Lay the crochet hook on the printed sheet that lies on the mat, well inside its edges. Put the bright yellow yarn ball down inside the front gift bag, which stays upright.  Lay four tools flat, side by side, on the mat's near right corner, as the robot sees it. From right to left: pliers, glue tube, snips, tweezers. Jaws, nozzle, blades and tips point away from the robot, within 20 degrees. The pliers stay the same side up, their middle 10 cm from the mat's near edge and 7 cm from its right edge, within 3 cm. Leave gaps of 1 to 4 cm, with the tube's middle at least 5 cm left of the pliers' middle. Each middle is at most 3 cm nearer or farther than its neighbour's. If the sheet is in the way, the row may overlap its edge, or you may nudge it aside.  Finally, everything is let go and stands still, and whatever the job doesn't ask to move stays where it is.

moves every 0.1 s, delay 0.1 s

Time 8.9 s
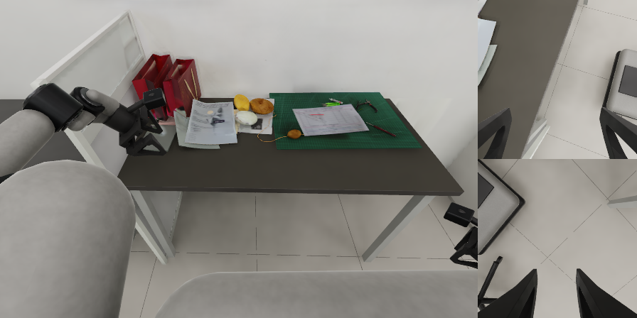C546 R635649308481596519573501568035e613580218 L454600363554581522528507404079e415559263

R502496504 L500475494497513500500
R500497503 L500480496498510500500
Re488515500 L500489498499506500500
Re486517501 L499492499499505500500e499485504
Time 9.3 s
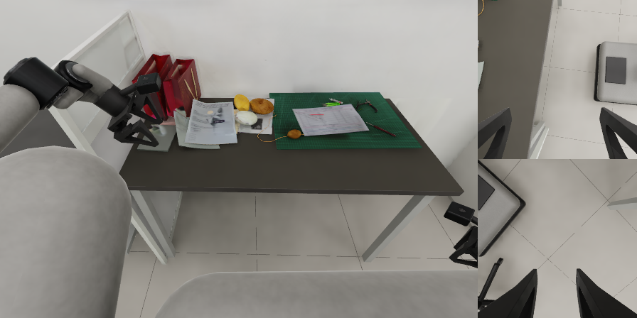C546 R635648309482596519573500568035e612583218 L455591360556582509511504401079e415553265

R498500500 L500492497498505500500e499483504
L498488498499505500500
L497487500500504500500
L499492499499504500500
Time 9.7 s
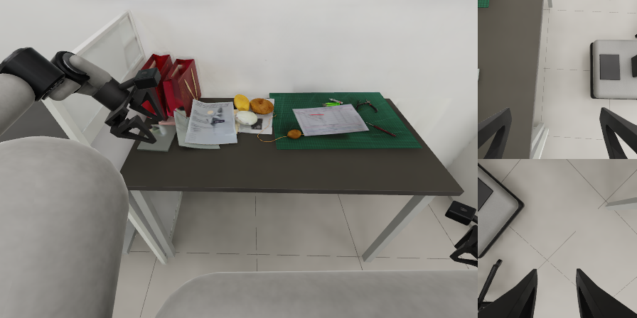C546 R635648310481596520574500568035e609586218 L455588359557582503503502400079e415549267

Re491510501 L500493499499504500500e500485504
Re491510501 L501492499499504499500e500483504
L498492501
L495493503
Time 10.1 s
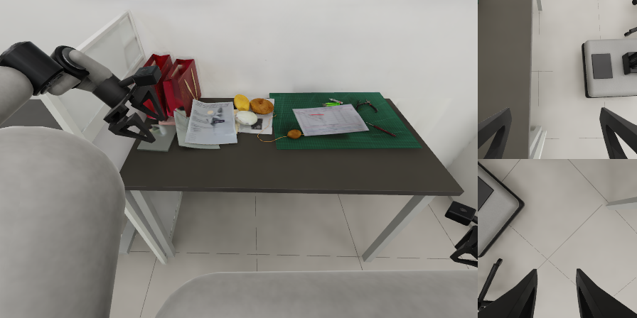C546 R635648309481596520574500568035e607588218 L456586358558582498497499400079e415545268

L498498501
hold
hold
hold
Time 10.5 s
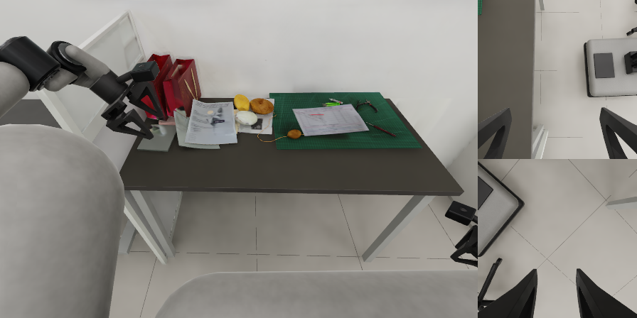C546 R636648309482596520573500568035e607588218 L456585359558582498497500400079e415545268

hold
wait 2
B505499501
B510498501
B515497500
